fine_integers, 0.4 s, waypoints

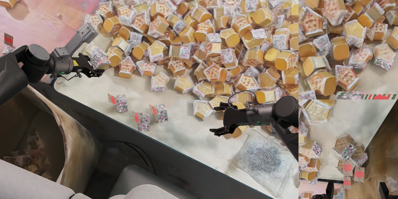R 409 -28 210, -12 57 -81, -98 -21 0, 65. L 406 416 183, 52 -26 -81, -45 -89 0, 46. Camera 106 55 1101, 28 14 -95, 45 -89 0
40872,-2809,21045,-20799,16768,6668,6458,40627,41565,18256,27823,-6616,8976,4611

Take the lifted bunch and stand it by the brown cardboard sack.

41103,-5081,21062,-20663,16841,6697,6560,41622,45806,17785,29168,-2735,9698,132
